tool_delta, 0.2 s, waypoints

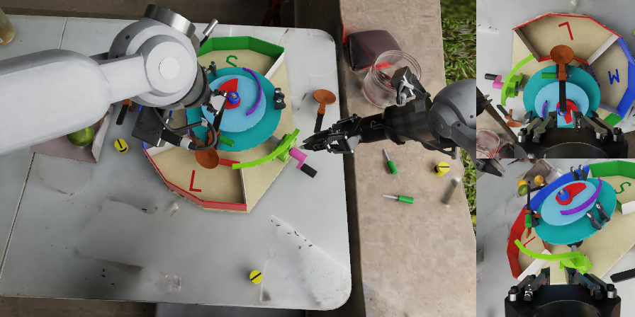R 140 760 333, -77 64 7, 45 46 77, 22. L -47 652 365, 16 93 34, -91 0 42, 21. Camera 896, 0 93 37, 100 0 0

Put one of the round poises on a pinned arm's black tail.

R428535517497498509499 L500500500500500500499
